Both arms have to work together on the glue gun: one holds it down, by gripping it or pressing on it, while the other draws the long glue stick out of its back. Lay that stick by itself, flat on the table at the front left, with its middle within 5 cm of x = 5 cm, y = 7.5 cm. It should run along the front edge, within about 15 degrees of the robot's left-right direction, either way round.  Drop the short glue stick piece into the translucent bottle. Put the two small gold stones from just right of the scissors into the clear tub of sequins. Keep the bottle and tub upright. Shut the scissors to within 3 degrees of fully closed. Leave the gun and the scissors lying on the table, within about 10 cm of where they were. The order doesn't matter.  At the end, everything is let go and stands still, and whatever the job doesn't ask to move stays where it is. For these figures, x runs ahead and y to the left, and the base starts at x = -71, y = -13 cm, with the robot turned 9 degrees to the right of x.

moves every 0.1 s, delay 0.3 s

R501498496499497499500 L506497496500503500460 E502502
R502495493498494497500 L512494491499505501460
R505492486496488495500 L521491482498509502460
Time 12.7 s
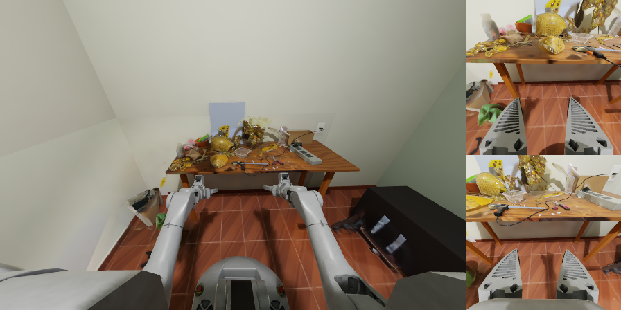C531 R568660415506559581600499493119e553604263 L456665413507567574600497493119e440604264 E500530

R507490481495484493500 L529487476498513502460
R513486476494481490500 L534484469497516503460
R512485473493477489500 L540481465496519503482
R516484474492476489500 L541480463496520503500
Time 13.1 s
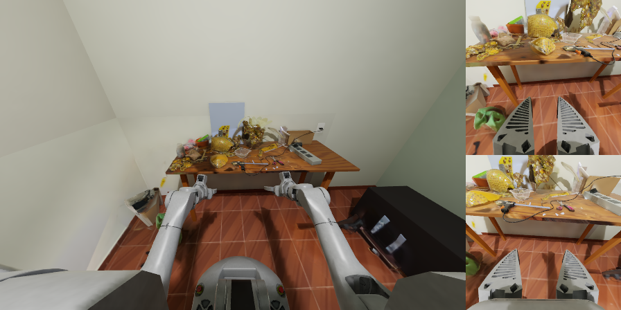C531 R569657411499562579600495506119e563604263 L464661409513567573599498483053e437604262 E500530

R517482476493476488500 L539479464497520504500
R518481477493477488500 L540478466497520504500
R517482477493476488500 L540477467497520504500
R516480480494476488500 L539476467498520504500
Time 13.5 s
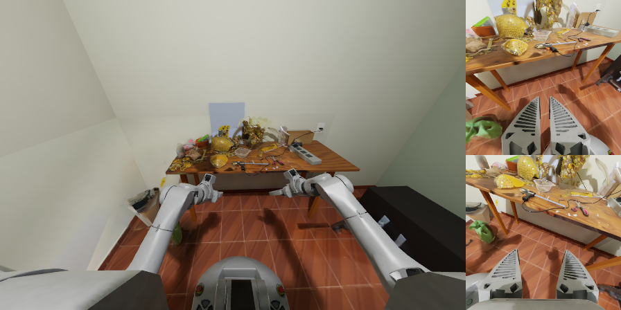C531 R570653400483571568591485539119e588600263 L482653394530571563590500457023e427602262 E500530

R517480481494476488500 L538476467498520504500
R517480481494476488500 L533477470497519506500e452440554
R517479482494476489500 L537473467497522507500e463435561
R517478483495476489500 L540469464497524507500e475434563
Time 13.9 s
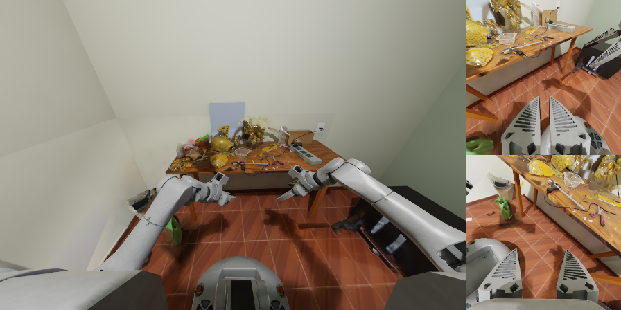C531 R573647388473581551569479570119e610585267 L503645378545574549574500432023e416593271 E500530

R516477483495476489500 L538466468499523507500e489437561
R515477482494476489500e514465515 L527468485501517505500
R514477482494476489500e513463516 L525472491501513502500
R516471485496477490500 L520482490500509501500
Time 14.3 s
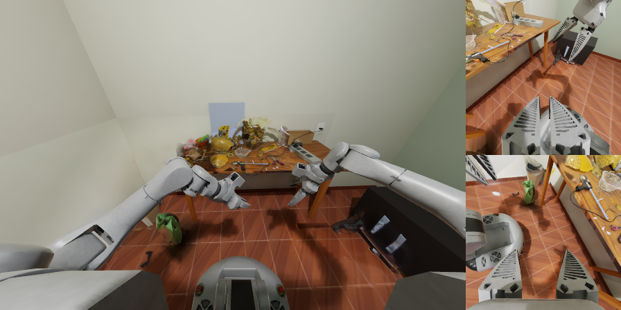C531 R577643378470589534540480589119e621572272 L519640361553579531553498416023e406577287 E500530

R515470486496477490500 L514488493501506501500
R514466493498480492500 L506495498501503501500e500480512
R511463496499481493500e507443512 L501498500e496480509
R509466500501485494500e505454508 L497495508
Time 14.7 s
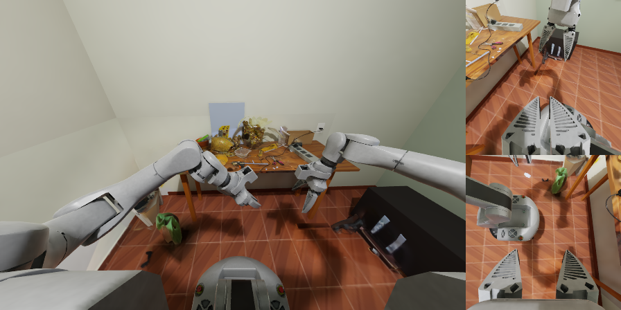C531 R582640363477597509501491600119e626556278 L531630353555581520534500406023e408563302 E500530

R507470503502489496500e503464506 L498497505
R500474513504494499500 Le498490504
R497487510503498500500 Le498490503
R499498502 L499498504
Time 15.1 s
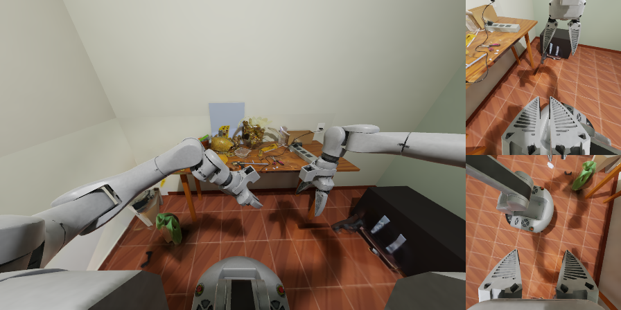C531 R586634355485599499479498598119e629540281 L532629352555582519532500405023e408558305 E500530

hold
hold
hold
hold
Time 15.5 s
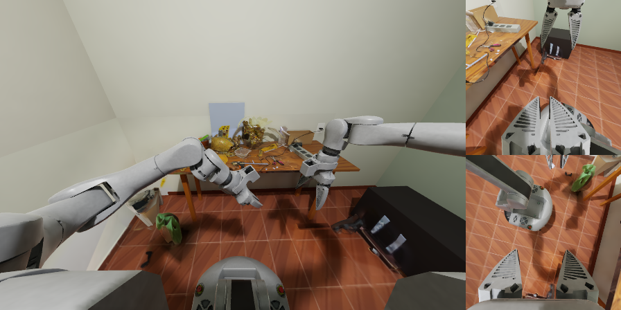C531 R586629358486599501476495597119e629536282 L532629352555582519532501405023e407556306 E500530

hold
hold
hold
hold
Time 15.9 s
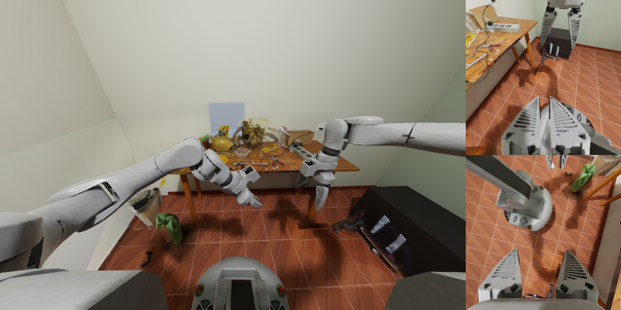C531 R586629358486599501476495597119e629536282 L532629352555582519532501405023e407556306 E500530

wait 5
B505498501
B509496503
B514495504
B518493505
B520493506
B521492506
B521492506
B521492506
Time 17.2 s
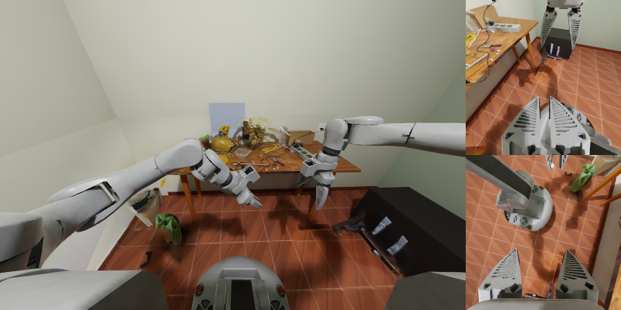C531 R586630360486599501476495597119e629537283 L532630354555582519532500405023e407556308 E500530

B521492505
B521492505
B521492506
B521492506
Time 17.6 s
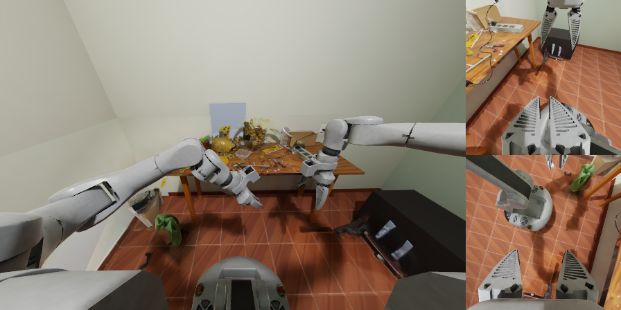C530 R585629361486599501475495597119e628535285 L531628355554582520533500406023e406555307 E500530

B521492506
B522492506
B522492506
B522491506
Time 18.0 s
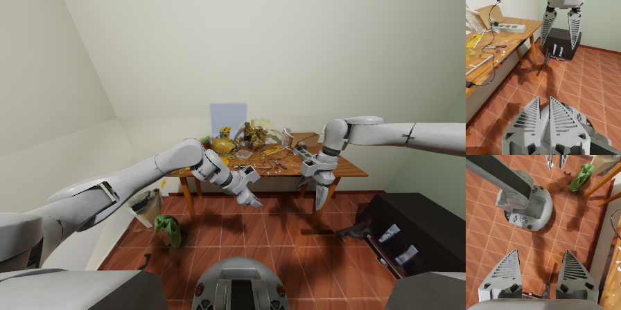C530 R585629360486599501475495597119e629535283 L531628353554582519533500406023e407555306 E500530

B521491506
B521491505
B521492505
B521492506
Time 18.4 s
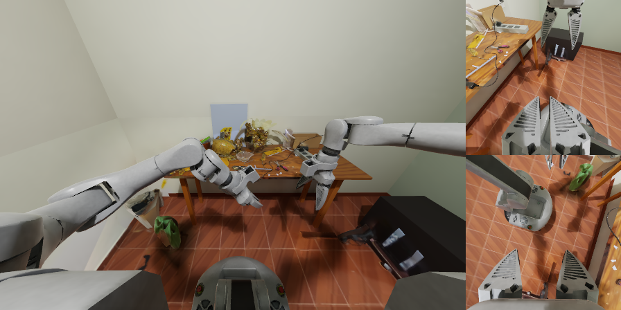C530 R585631361486599501476495597119e628537285 L531631355555582519532500405023e406557309 E500530

B521492506
B521492506
B521492506
B521492506
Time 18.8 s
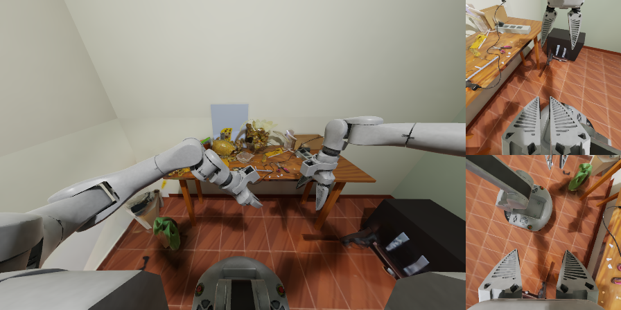C530 R583632364486599501475495597119e627538288 L529631357554582520533500406023e405558310 E500530

B521492506
B521492506
B521492506
B521491505
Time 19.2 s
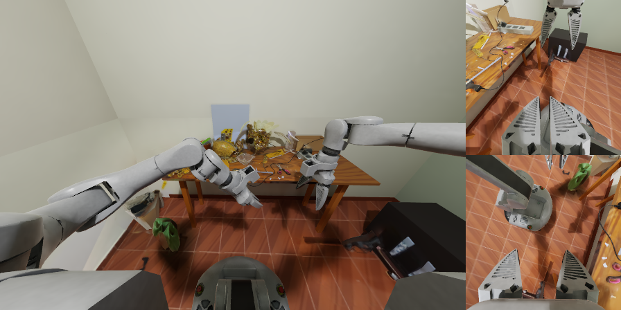C530 R586624358486599501475495597119e629530281 L531623351554582519533500406023e407550304 E500530

B521491505
B521491506
B522492506
B522492506
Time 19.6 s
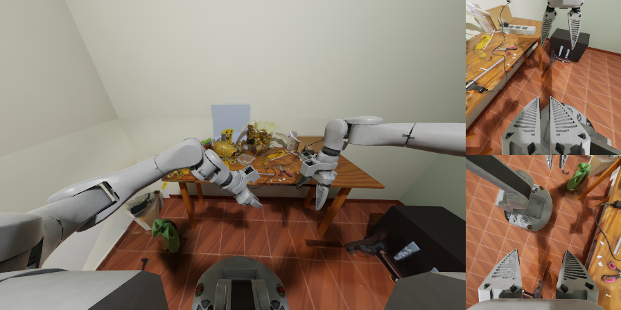C530 R586630360486599501474495597119e630536284 L532629353554582520533500406023e408556305 E500530

B522492506
B521492506
B521492506
B521492506
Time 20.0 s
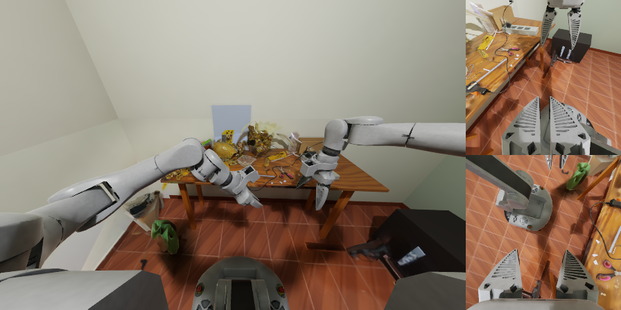C531 R585629356486599501476495597119e628535279 L531629350555582519532500405023e406555304 E500530

B521491506
B521491505
B521491505
B521492506
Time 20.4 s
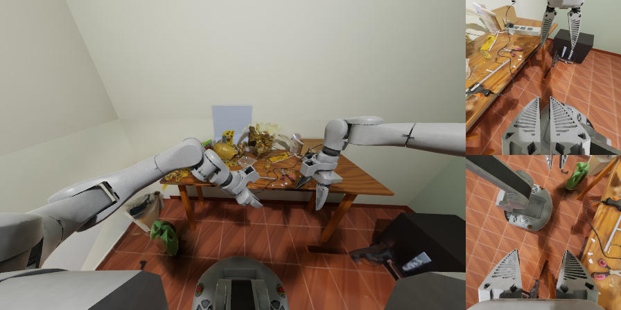C530 R583624361486599501474495596119e628530285 L529623353554582520534500406023e405550305 E500530

B521492506
B521492506
B521492506
B521491506
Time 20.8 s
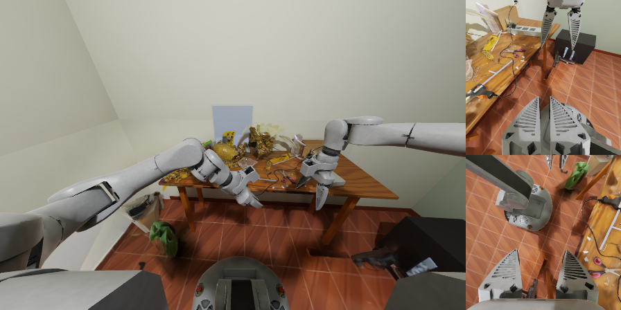C530 R586627359486599501476495597119e629533283 L532626353555582519532500405023e407553307 E500530

B521491506
B521491505
B521492505
B521492506
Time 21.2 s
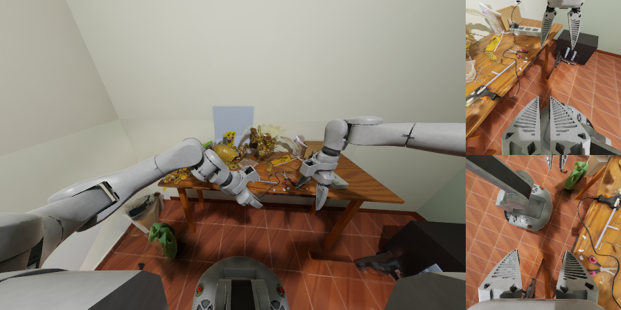C530 R583629363486599501475495597119e626535286 L529628356555582519533500406023e404555309 E500530

B521492506
B521492506
B521491506
B521491506
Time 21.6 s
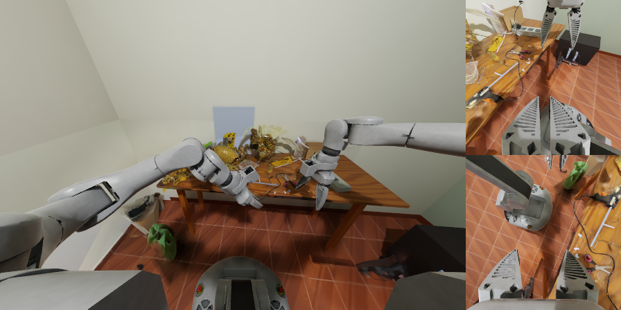C530 R584627362486599501475495597119e628534286 L530627355554582520533500406023e406553307 E500530

B521491506
B521491506
B521492506
B521492505
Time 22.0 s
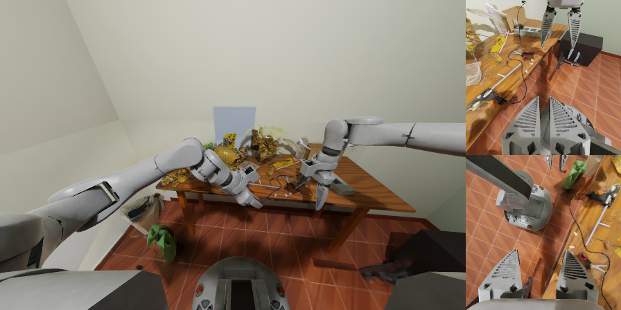C530 R585628361486599501475495597119e628534285 L531627355555582519533500405023e406554309 E500530

B521492505
B521492506
B521491506
B521491506
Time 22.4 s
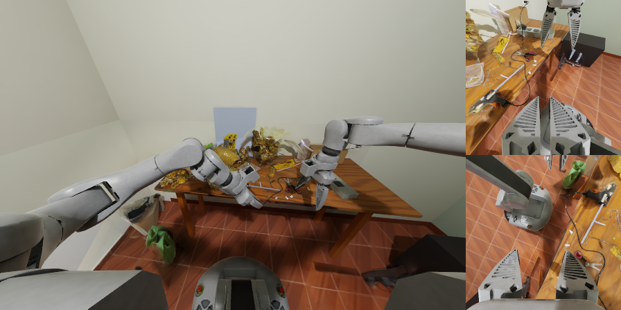C529 R587624359486599501476495597119e629530282 L533623353555582519532500405023e407550308 E500530

B521491506
B521491505
B521492505
B521492506
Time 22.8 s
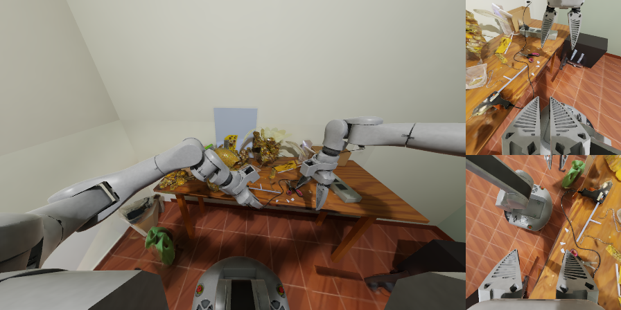C530 R584626360486599501474495596119e629533284 L530626353554582520534500406023e406552304 E500530

B521492506
B521491506
B521491506
B521491506
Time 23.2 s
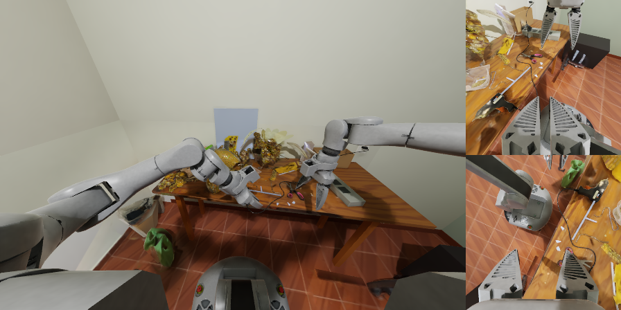C530 R586634360486599501475495597119e630540284 L532633353554582520533500406023e407560306 E500530

B521491506
B521492506
B521492506
B521492506
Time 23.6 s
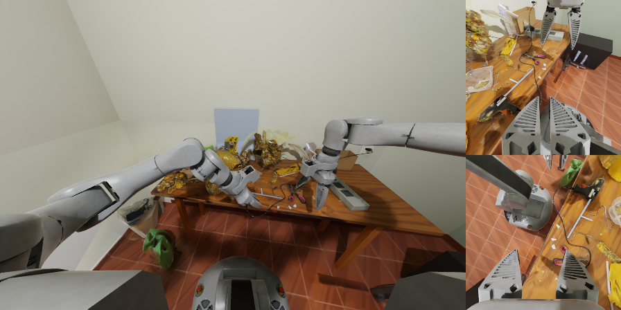C530 R585629360486599501475495597119e628535284 L531628354555582519533500406023e406555307 E500530

B521491505
B521491506
B521491506
B521491506
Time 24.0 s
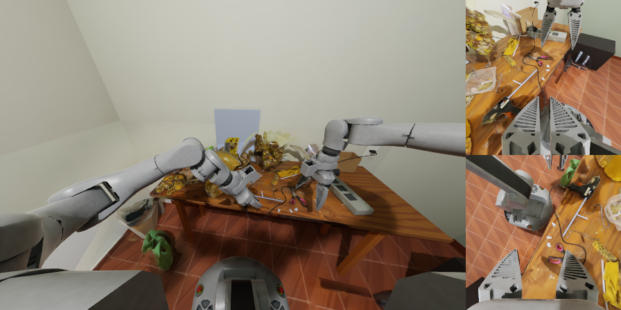C529 R586626360486599501475495597119e630533284 L532626353554582520533500406023e407552306 E500530

B521491506
B521492506
B521492506
B521492505
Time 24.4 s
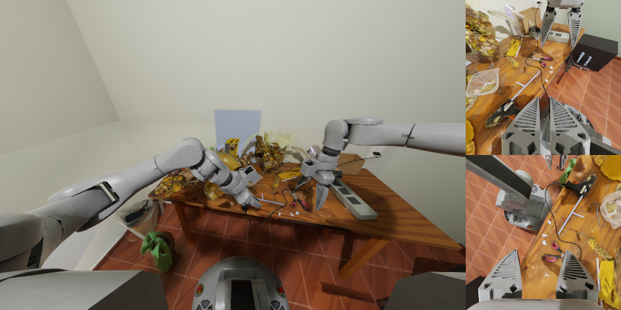C530 R586628360486599501475495597119e630534283 L532627353554582520533500406023e408554306 E500530

B521491505
B521491506
B521491506
B521491506
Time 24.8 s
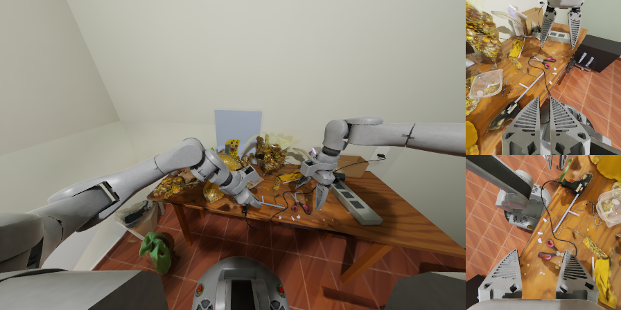C530 R586630359486599501475495597119e630536283 L532630353554582519533500406023e408556306 E500530

B521491506
B521491506
B521491506
B521491506
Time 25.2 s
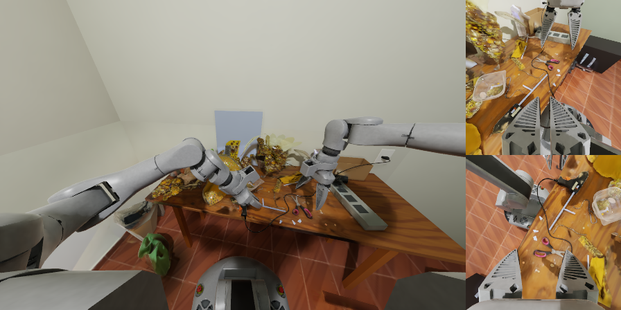C531 R586629359486599501475495597119e630536283 L532629352554582520533500406023e408555305 E500530

B516493504
B512495502
B507497501
B504498501
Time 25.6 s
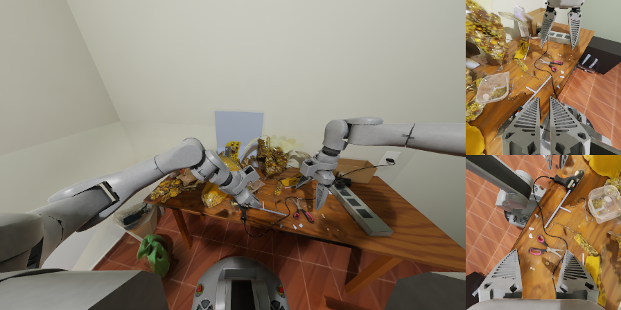C530 R586628360486599501476495597119e629534283 L532628353555582519532500405023e407554307 E500530

hold
hold
hold
L501502504498496501500
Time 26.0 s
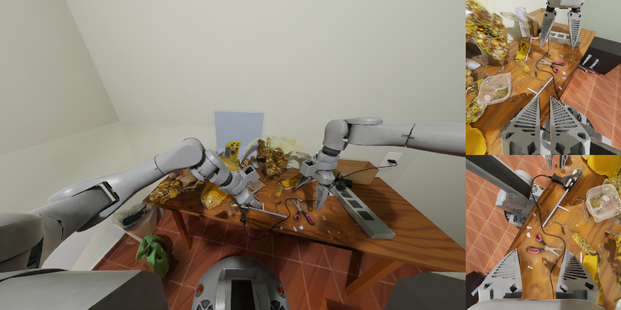C530 R585631361486599501475495597119e629537284 L531630354554582520533500406023e407557307 E500530

L503504507497493502500
L508510511496488504500
L511514514494483505500e532500522
L515517517492478507500e539487529
L514510533494473508500
L517509533493472507500
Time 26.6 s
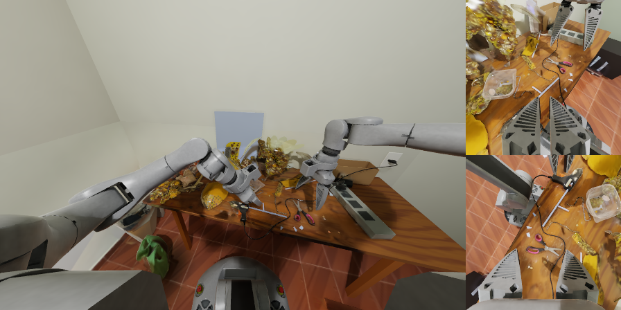C530 R585631361486599501475495597119e629537284 L532633357548585522546498411023e414559310 E500530

L516505537495472507500
L514496546498473507500
L517495542498475506500
L516507529498482504500
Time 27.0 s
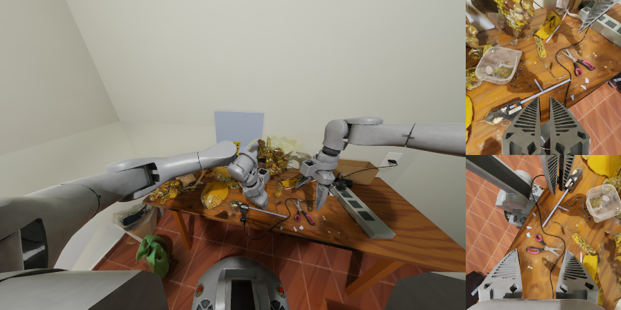C530 R585631361486599501475495597119e629537284 L535645362528593522575493434023e432546323 E500530

L514518521499487503500
L507525506498493502500e533499496
L505522499e522497497
L505506502
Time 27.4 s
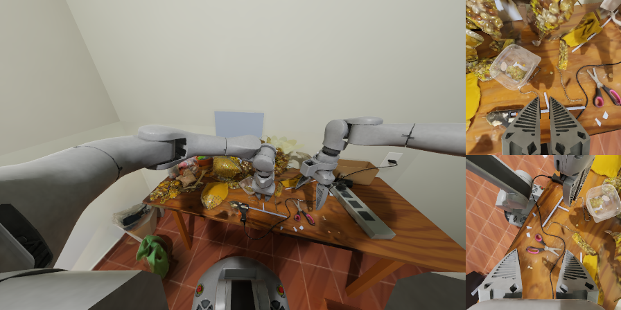C530 R585631361486599501475495597119e629537284 L539648376513596524592498461023e455529328 E500530

L504500500
L502500499
L502500499
L502500499
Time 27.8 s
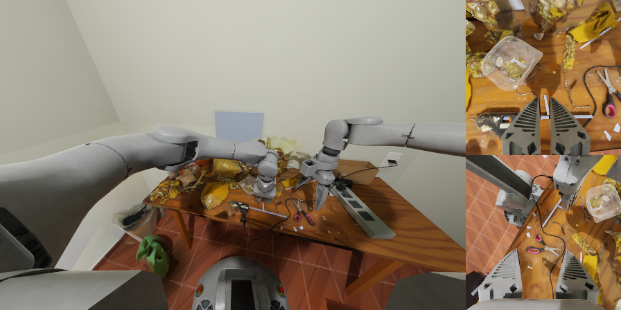C530 R585631361486599501475495597119e629537284 L540655377510597524594499465023e463529327 E500530

L502500499
hold
hold
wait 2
L501504500
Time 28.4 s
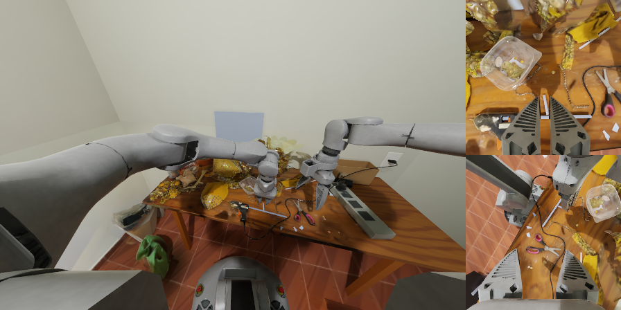C530 R585631361486599501475495597119e629537284 L540655376510597524594499465023e463529327 E500530

L501507500
L501508500
L500506501e512489497
L500506500e514485497
L503498506
L500500500500500500500 B500500500
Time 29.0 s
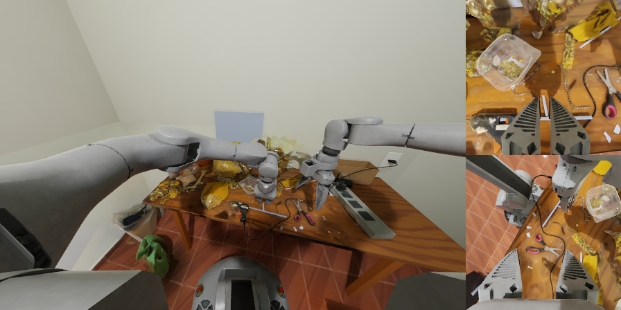C530 R585631361486599501475495597119e629537284 L540658376510597523594498465023e464530326 E500530

L500500500500500500500
hold
hold
hold
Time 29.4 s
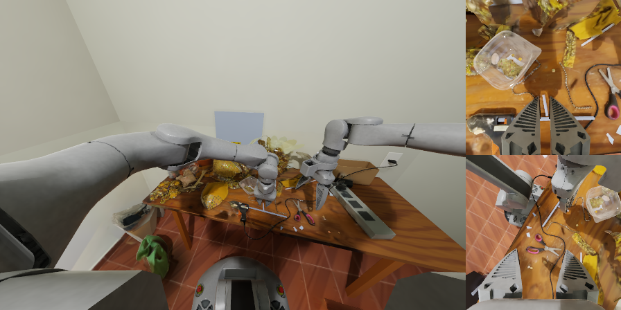C530 R585631361486599501475495597119e629537284 L541659376511597523594498466023e465529326 E500530

hold
L500502502501501501482
L501502503502501501482
L501503500
L500503499500500500505e510488498
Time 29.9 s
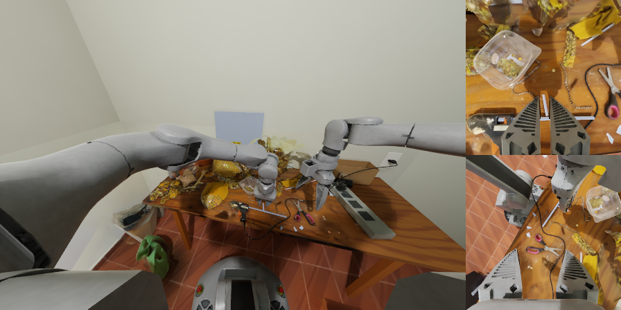C530 R585631361486599501475495597119e629537284 L541659376510597523594498465016e466529326 E500530

L499503499500500500505e510488498
L500501499500501500505
L499502498500501500505
L499502498499500500505
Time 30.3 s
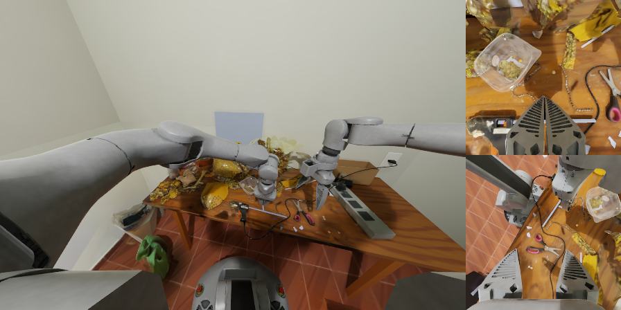C530 R585630361486599501475495597119e629537284 L541659378510596525594499465000e467527326 E500530

L500502498499500501505
L499502498499500501505
L499502497499500500505
L499502497499500500505
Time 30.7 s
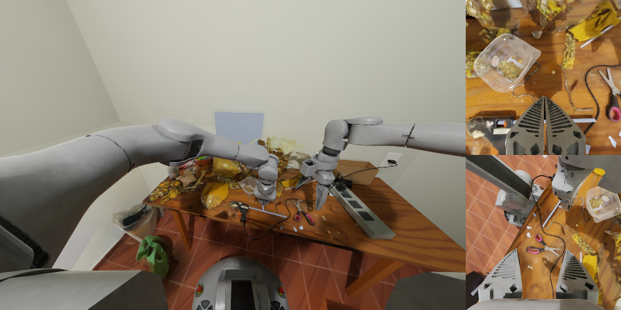C530 R585630361486599501475495597119e629537284 L541659378511596525594499465000e468526325 E500530

L499502498500500500505
L500502498500500500505
L500502498499500501505
L499502499499501501505
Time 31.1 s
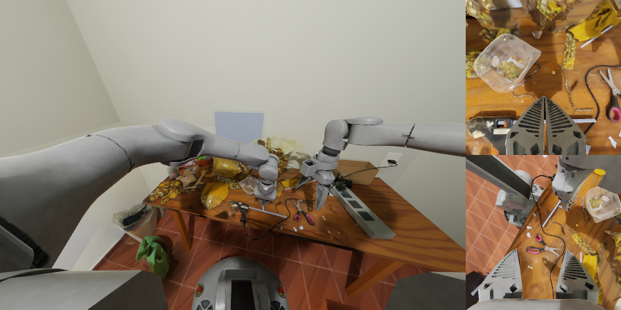C530 R585630361486599501475495597119e629537284 L541659378510596525594499465000e469526325 E500530

L499502499500501500505
L499502499500500500505
L499502499500500500505
L499501499499500500505
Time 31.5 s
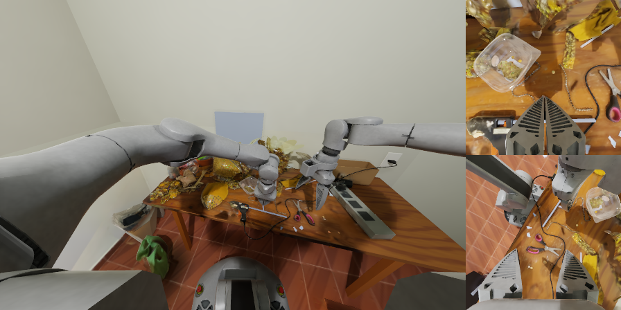C530 R585630361486599501475495597119e629537284 L541659378510596525594499465000e469526325 E500530

L499502499499500501505
L499502499500500501520
L499501499500500500520
L499501499500500500511
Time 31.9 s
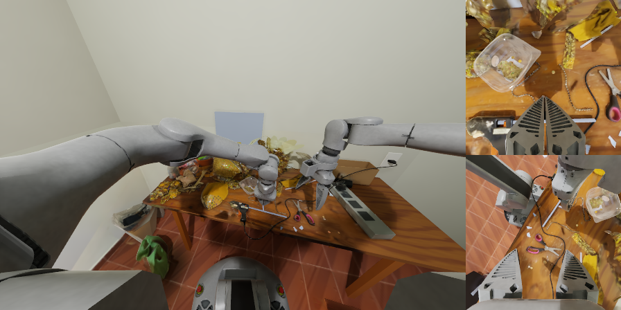C530 R585630361486599501475495597119e629537284 L541659378511596525594499465000e468526325 E500530

hold
hold
hold
hold
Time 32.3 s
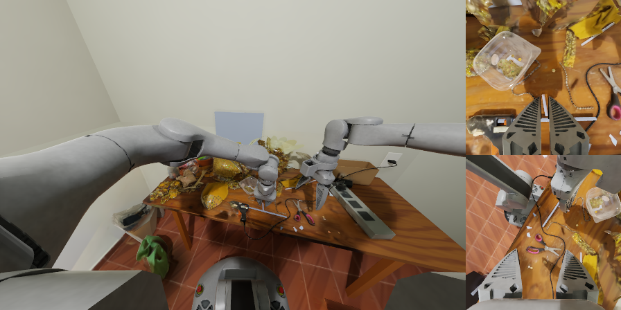C530 R585630361486599501475495597119e629537284 L541660377510596524594499465018e468526325 E500530

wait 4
L500501501
L500502501
L500503501
L500504500e508494498
L500504500e510492498
L500500500
L500500500
L496501498
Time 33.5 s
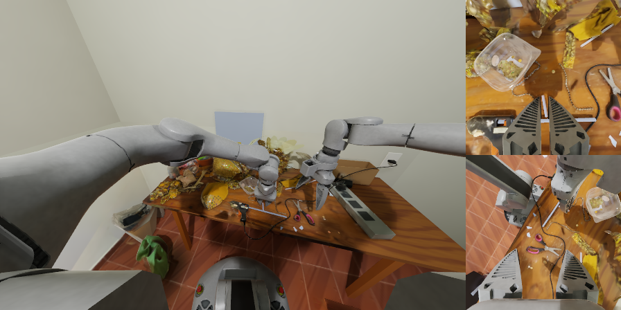C530 R585630361486599501475495597119e629537284 L541660377510596525594499465018e468526325 E500530

L498499499
hold
Le503496500
Le503496500
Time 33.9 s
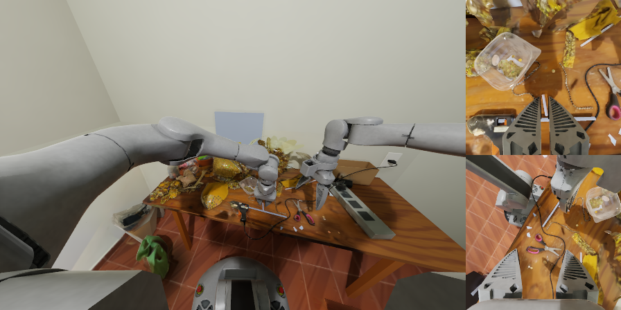C530 R585630361486599501475495597119e629537284 L541659377510596525594499465018e468525326 E500530

hold
hold
hold
L501502499
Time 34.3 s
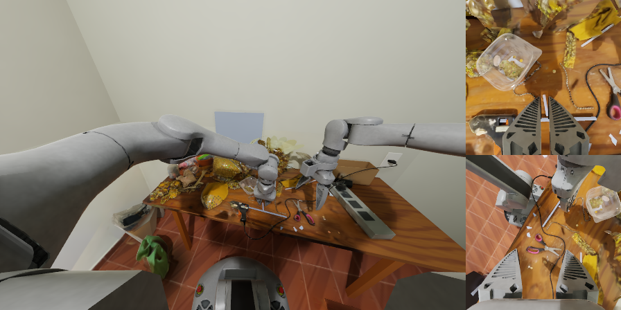C530 R585630361486599501475495597119e629537284 L540659377510596525593500464018e469524325 E500530

L501503499
L500504500
L500504500e508496498
L500504499e508495498
L501500502
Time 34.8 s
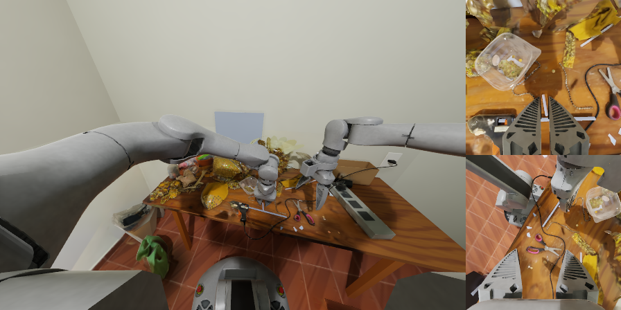C530 R585630361486599501475495597119e629537284 L541659377510596525594499465018e469524325 E500530

hold
hold
hold
hold
